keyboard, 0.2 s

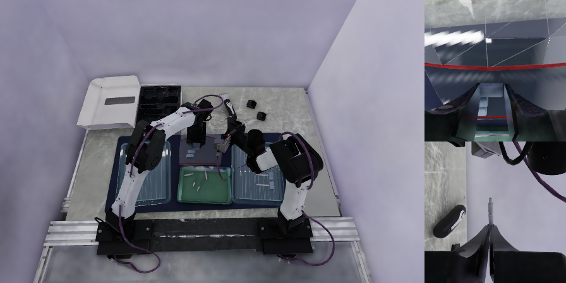R 92 824 605, -66 8 74, -3 -100 8, 4. L -50 943 552, 0 98 19, 100 1 -4, 30. Camera 965, 2 86 52, 100 -3 0

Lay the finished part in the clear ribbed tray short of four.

R> x4 L> r12 s1 x30
